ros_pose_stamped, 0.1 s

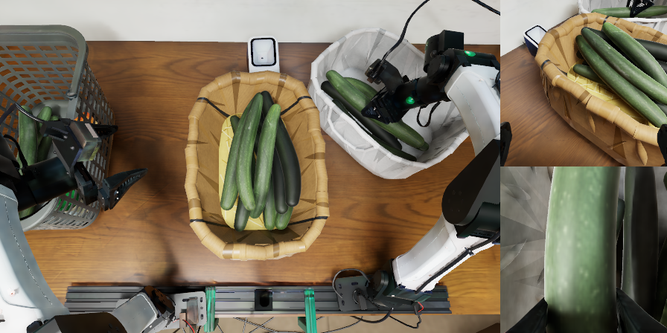R 420 -283 140, 26 38 -88, 65 -75 -13, 36. L 280 247 306, 49 -77 -41, -84 -54 0, 96. Camera 67 56 789, 33 -4 -94, -9 -100 2
right_pose: {position: {x: 0.4196, y: -0.2827, z: 0.1402}, orientation: {x: -0.914, y: -0.328, z: -0.195, w: 0.140}}
right_gripper: {position: 0.0363}
left_pose: {position: {x: 0.2804, y: 0.2469, z: 0.3062}, orientation: {x: 0.738, y: -0.402, z: 0.475, w: 0.261}}
left_gripper: {position: 0.0963}

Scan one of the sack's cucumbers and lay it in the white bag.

right_pose: {position: {x: 0.4079, y: -0.2743, z: 0.0894}, orientation: {x: -0.911, y: -0.331, z: -0.188, w: 0.159}}
right_gripper: {position: 0.0000}
left_pose: {position: {x: 0.2804, y: 0.2470, z: 0.3062}, orientation: {x: 0.738, y: -0.402, z: 0.475, w: 0.261}}
